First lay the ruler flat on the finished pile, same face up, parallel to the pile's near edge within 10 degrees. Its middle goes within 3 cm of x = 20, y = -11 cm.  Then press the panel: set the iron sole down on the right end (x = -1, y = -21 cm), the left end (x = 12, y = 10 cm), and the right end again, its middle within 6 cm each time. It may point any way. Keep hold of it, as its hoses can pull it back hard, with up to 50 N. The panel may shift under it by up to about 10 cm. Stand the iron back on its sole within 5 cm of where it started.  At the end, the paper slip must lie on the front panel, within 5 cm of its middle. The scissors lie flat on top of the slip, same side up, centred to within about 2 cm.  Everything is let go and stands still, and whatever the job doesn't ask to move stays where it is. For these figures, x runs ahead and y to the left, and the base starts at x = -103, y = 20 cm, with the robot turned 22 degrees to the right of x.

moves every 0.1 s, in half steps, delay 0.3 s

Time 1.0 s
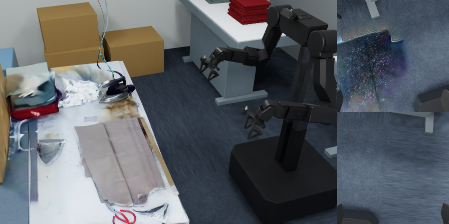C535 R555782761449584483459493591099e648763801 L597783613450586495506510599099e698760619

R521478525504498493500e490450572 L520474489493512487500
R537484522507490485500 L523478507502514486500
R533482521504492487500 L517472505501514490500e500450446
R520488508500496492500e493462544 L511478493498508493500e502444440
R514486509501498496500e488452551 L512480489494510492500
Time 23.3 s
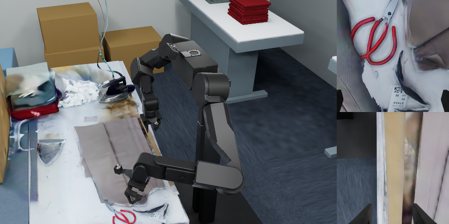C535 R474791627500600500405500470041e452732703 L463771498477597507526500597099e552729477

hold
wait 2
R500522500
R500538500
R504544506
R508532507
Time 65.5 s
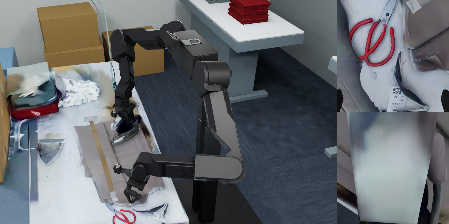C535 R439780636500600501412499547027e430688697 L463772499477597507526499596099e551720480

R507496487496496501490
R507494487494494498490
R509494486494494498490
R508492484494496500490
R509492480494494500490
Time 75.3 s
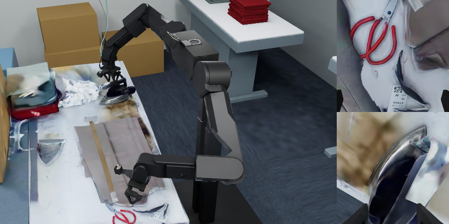C535 R413767714502600501414501552049e462663728 L463772498477597507526499597099e552720479

R459494447496464505500
R458502445499470504500
R455506441499474504500
R455514437499476504500
R454518439499480504500
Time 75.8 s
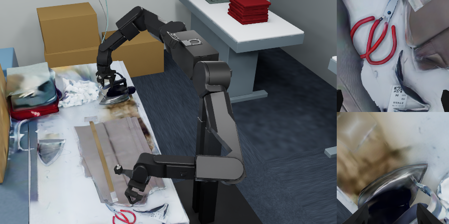C535 R408769703502600501402502521049e453666723 L463772498477597507526499597099e552720479

R458522440501482504500
R462524440501482503500
R468528442500482500500
R465530443500482500500
R467526450501484503500
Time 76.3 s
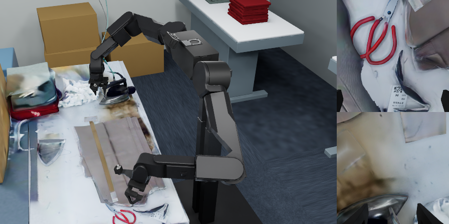C535 R398774688500600500400500503049e442670714 L463772498477597507526499597099e552720480

R473524456501486503500
R480518467502488501500
R487510483502494501500
R486508485502494501500
R490510486502494501500
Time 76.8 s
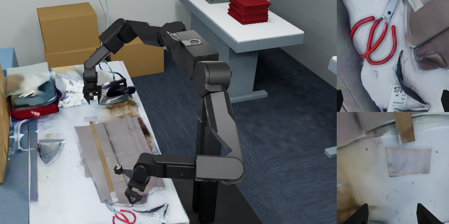C535 R391780675500600499401500490049e433675704 L463772498477597507526499597099e552720480

R488510481502492501500
R492508480500492500500
R490506486
R491506490502496501500
R492508487502494501500
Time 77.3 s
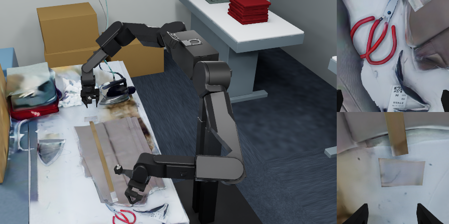C535 R389782671500600499401499485049e430677699 L463772498477597507526499597099e552720480

R493506485502494501500
R495504490
R497500497
hold
hold
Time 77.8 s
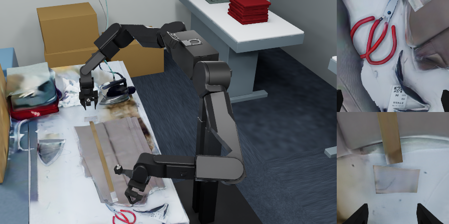C535 R387784669500600499401499483049e428679696 L463772498477597507526499597099e552720480

hold
R492522510502494501540
R486544521502494501540
R491558518504498499533
R496552511504500499513
R497542503502500501505
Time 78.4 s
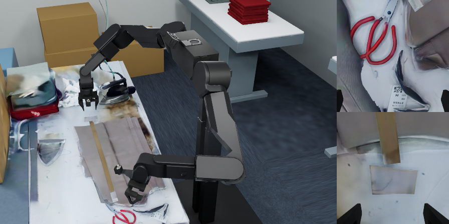C535 R386786670499600499402499480073e427680694 L463772498477597507526499597099e552720480

R495522502
R497516503
R496516501
R499522497
R501514496
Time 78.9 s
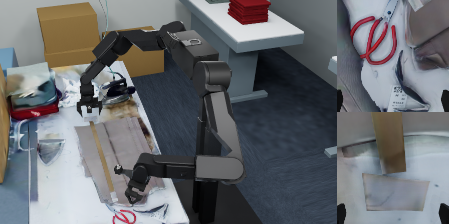C535 R386797672500600500402500480095e425687688 L463772498477597507526499597099e552720480

R498510499
R496510501
R498512499
R501510496
R499506497
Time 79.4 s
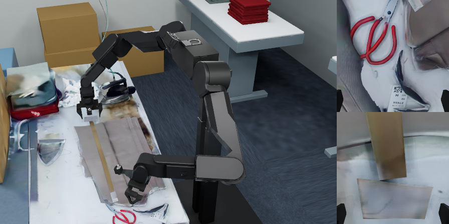C535 R385800672500600500402500480095e425689686 L463772498477597507526499597099e552720480

R498506499
R498506499
R499508497
R499504496
R499504496
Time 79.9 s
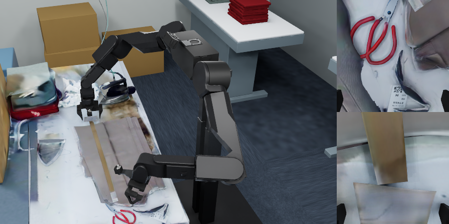C535 R385802672500600501402500480095e424691685 L463772498477597507526499597099e552720480

R499504496
R499504496
R499504496
R499504496
R499504496
R499504496
R499504496500498500495
R499504496500498500495
R499504496502498501492
R501504496502498501492
R502504494500498500492
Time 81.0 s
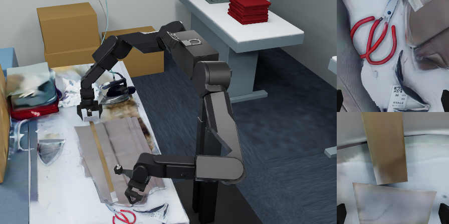C535 R385803672500600500402500480093e424691684 L463772498477597507526499597099e552720480

R504504495500498500492
R504500495500498500492
R504500495500498500492
R504500495500500500492
R501500496497500501492
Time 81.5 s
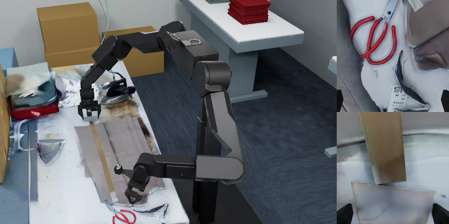C535 R385803672500600501402500480079e424691684 L463772498477597507526499597099e552720480

R501500496497500501492
R501500496498500499495
R501500496498500499495
R501478496498500499506
R502458494
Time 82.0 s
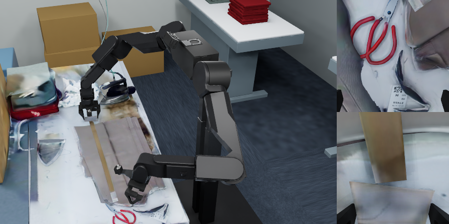C535 R385803672500600501402500480074e424691685 L463772498477597507526499597099e552720480

R499440491
R491428497
R494450494
R498476487
R501490485
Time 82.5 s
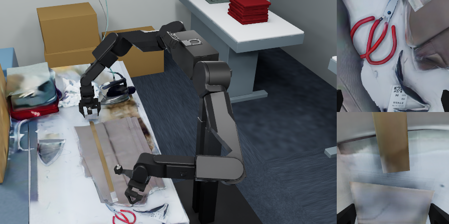C535 R386797673500600503402501480074e425688687 L463772498477597507526499597099e552720480

R498490487
R498490487
R498490489
R497490490
R496492494
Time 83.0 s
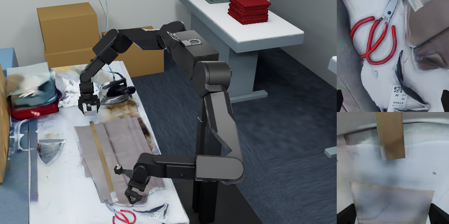C535 R385794673500600503402500480074e425684690 L463772498477597507526499597099e552720480

R496494499
R499496502
R499498504
hold
hold
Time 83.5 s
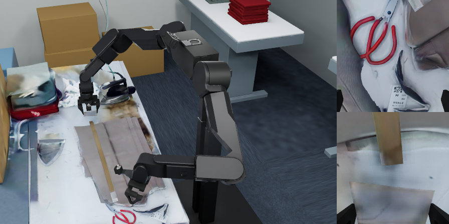C535 R385793672500600501402500479074e425684690 L463772498477597507526499597099e552720480

hold
R516498478
R535498455
R551500435
R556502433497494497500
R556502437
R561506441
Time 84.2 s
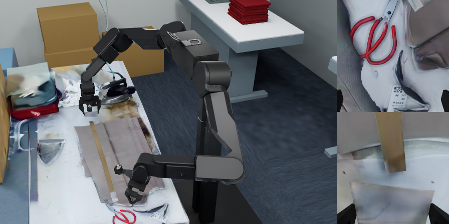C535 R388792668499600502402499481074e426683691 L463772498477597507526499597099e552720480

R565508445
R565508443
R564506440
R563508438
R565508438499496496500
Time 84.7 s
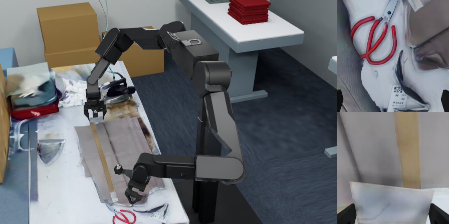C535 R398791653498600502402498481074e427684692 L463772498477597507526499597099e552720480

R565508432498494495500
R566506428496494494500
R565506432497496497500
R564506434499494496500
R569506433498494493500
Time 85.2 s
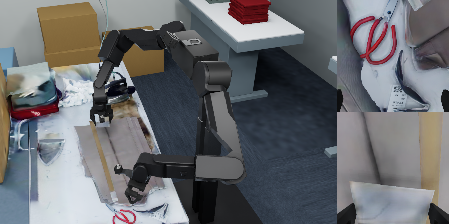C535 R408791641497600502402498481074e426687690 L463772498477597507526499597099e552720480

R563506431497494497500
R566506434498496495500
R568506435498496495500
R564504434498494495500
R565504436499494496500
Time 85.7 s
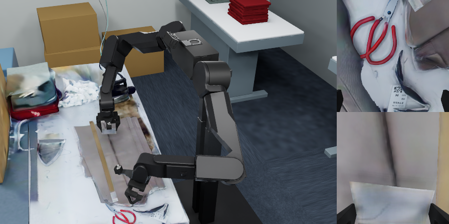C535 R419791627497600502402497481074e424692684 L463772498477597507526499597099e552720480

R563504436
R568504435498496495500
R567504437498496495500
R565504438498496495500
R565504436498496495500
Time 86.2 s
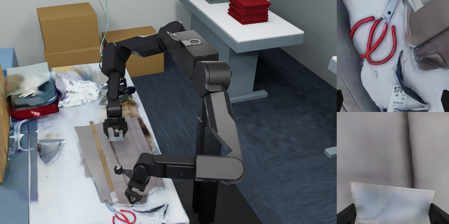C535 R430791612497600502402497481074e423698675 L463772498477597507526499597099e552720480

R565502438499496496500
R563504444499496496500
R546504459498496495500
R537516473
R528524480
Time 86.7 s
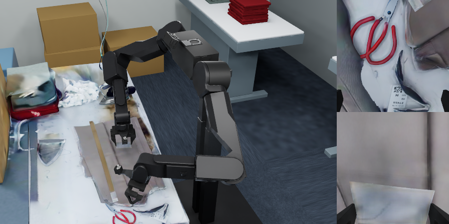C535 R441791598497600502402497481074e423705664 L463772498477597507526499597099e552720480

R528528480
R519530488
R507530498
R502530505
R507528505
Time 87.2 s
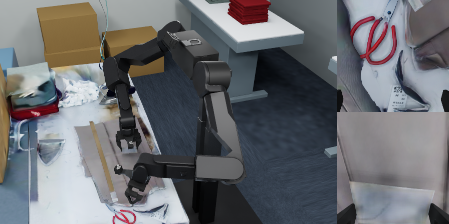C535 R448793592500600499402500479074e424709658 L463772498477597507526499597099e552720480

R510522501
R510522501
R508524501
R510524501
R510520501
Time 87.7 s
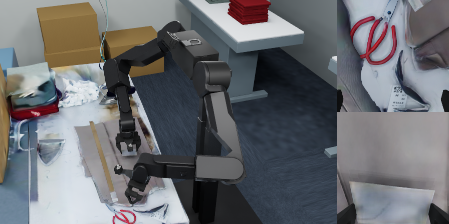C535 R447797591499600499402499480074e424711657 L463772498477597507526499597099e552720480

R510514501
R508512501
R508512501
R508512501
R510510501
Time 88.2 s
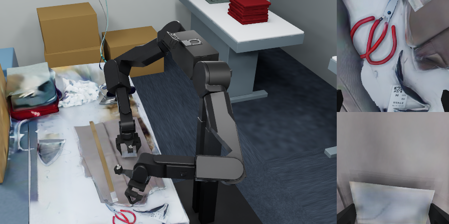C535 R447799591499600499402499480074e425712656 L463772498477597507526499597099e552720480

R510508501
R504504501
hold
hold
hold
R500500500500500500522 L500498500500500500460
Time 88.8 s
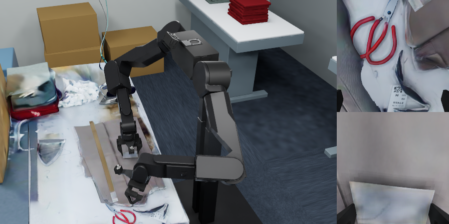C535 R448800592500600500402500479074e425713655 L463772498477597507526499597099e552720480

R500500500500500500522 L500498500500500500460
R500500500502500501514 L500498500500500500460
L500498500500500500480
hold
hold
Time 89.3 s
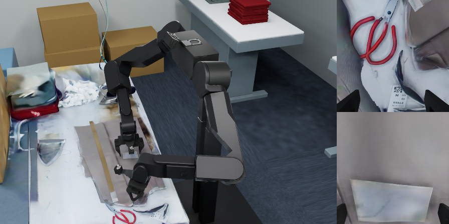C535 R448800592499600500402499479094e425713655 L463772498477597507526499597057e552720480

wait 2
R499470502 L487520495496514494500
R499440502 L474540491494530487500
R499426504494500498500 L461554478491530484500
R488426510494504500500 L462558476490528481500e417488489
R478448537497512501500 L467562480492528482500e416484491
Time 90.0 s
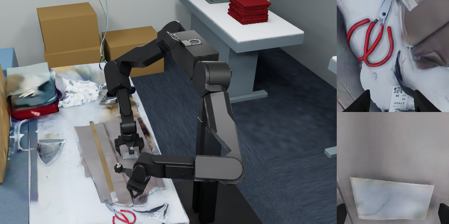C535 R449799592499600503402500479094e425712656 L462773499479597508535500594044e549719479

R479464548496514499500 L467558473490530481500
R474474561496516499500 L466560475490528481500
R468476565497520501500 L464562483490528481500
R469476563497520501500e504460567 L479540488494514487500
R472478560496518499500e507460564 L493516491
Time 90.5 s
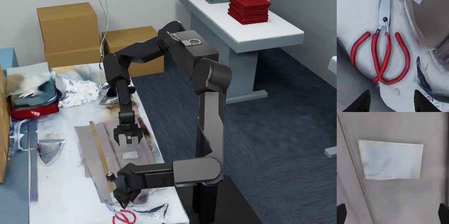C535 R446789600500600502401500486094e424706666 L454785495494600503562501578044e531718477

R469478563497516501500 L503506491e494486492
R471482568500518500500 L505506491e494484492
R474480567500520500500 L506500489
R471480562497520501500 L502498488
R472478560496518499500 L500500494
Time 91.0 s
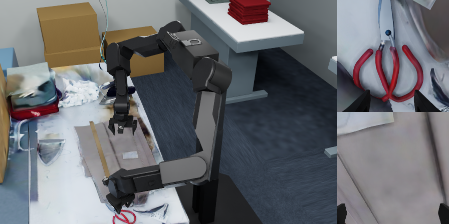C535 R438787617499600502400499503094e426699682 L450791495500600501570500571044e521718479

R471478564498518499500 L499500496
R464478564497520503500 L499498497
R462478563497522503500
R462480565499522502500 Le496486492
R462480563499520502500 Le496486492
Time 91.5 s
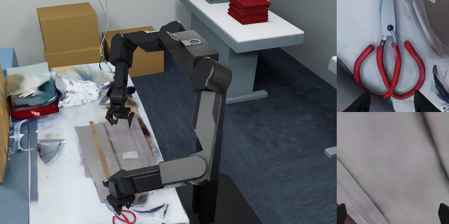C535 R433785634501600502402500518094e431692697 L450792494500600500570500572044e520717479

R457482567499520504500 L501498496
R455482571499522504500
R465484545501516504500
R468484537501514504500
R471484532497512503500
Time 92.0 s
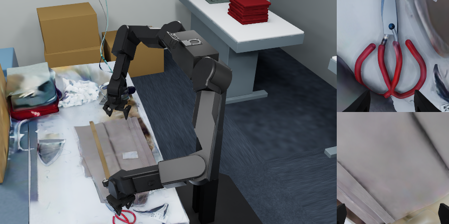C535 R428783650502600501406501533094e438685708 L450792493501600500569500572044e520715478

R468484537499514504500
R471486532501512504500
R475486521499508504500
R480486514497508501500
R477484522499510504500 Le496488494
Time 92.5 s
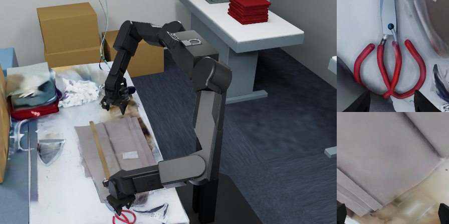C535 R424782660501600502409500542094e442681713 L450792493501600500569499572044e520715478

R475486521499508504500 Le496486494
R479486516499508504500 L503496497
R478486513499508504500
R480486514497506503500
R479486516497508503500
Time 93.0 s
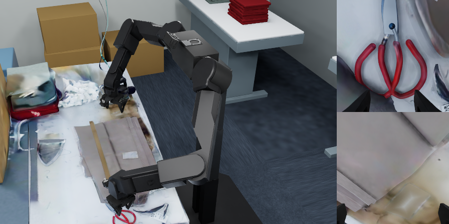C535 R422782664501600502411500546094e444680715 L450792493501600499569500572044e519714477

R481486512499506504500
R483486505
R485486499
R485488499
R485488499
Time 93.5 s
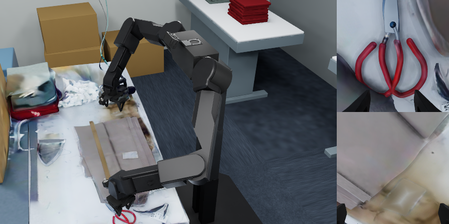C535 R421782667501600502413501548094e445678716 L450792493501600500569500572044e519714477

R490490499
R496494501
hold
hold
hold
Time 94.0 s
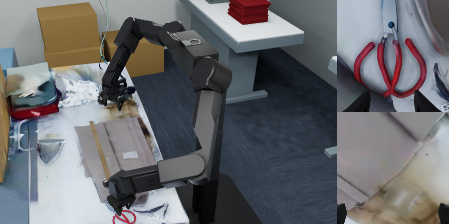C535 R419780667500600501413499549094e445678716 L450792493501600500569500572044e519714477

hold
L497520501
L496536501
L498544499
L499532504
L501528503
L503528499
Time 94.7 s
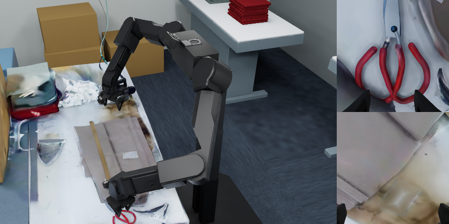C535 R419780667500600501413499549094e445678716 L449794493499600500569501572044e518714478

L504530499
L503524503
L505520504
L506520502
L506520502
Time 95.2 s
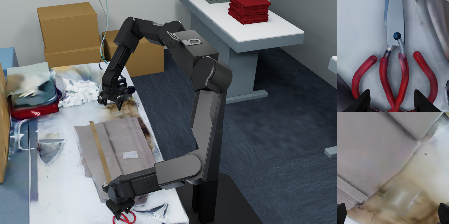C535 R419780667500600501413499549094e445678716 L448799493499600500569501572044e516716479

L505520504
L505520504
L505520504
L505520504
L505520504
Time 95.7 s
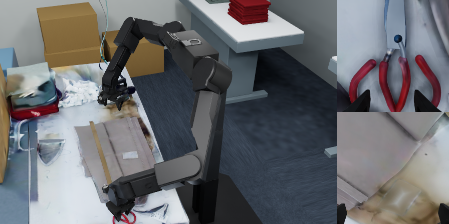C535 R419780667500600501413499549094e445678716 L448801493499600500569501572044e516717480

L505516504
L506514502
L506512502
L506512502
L505512504
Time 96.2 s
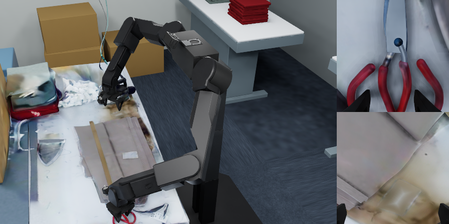C535 R419780667500600501413499549094e445678716 L448802493499600500569501572044e515717480

L506512502
L505508504
L503508503
L505508504500500500460
L505508504500500500460
L506508502501500498470
L506506500501498498472
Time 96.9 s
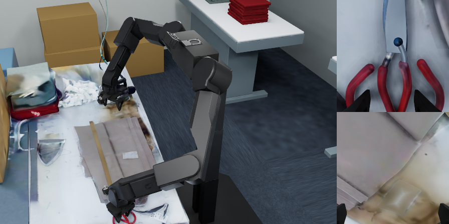C535 R419780667500600501413499549094e445678716 L449803493499600500569501572037e515717481

L506504502501498498472
L506504502501498498472
L504480508
L503456516
L496436522
L488424517502502507490
L487448508500502506490
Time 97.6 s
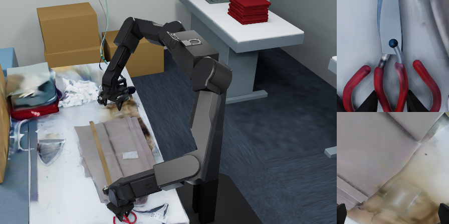C535 R419780667500600501413499549094e445678716 L450802494502600500569499573028e515717480

L489472502500502506490
L489484500
L491486497
L492486497
L492486497
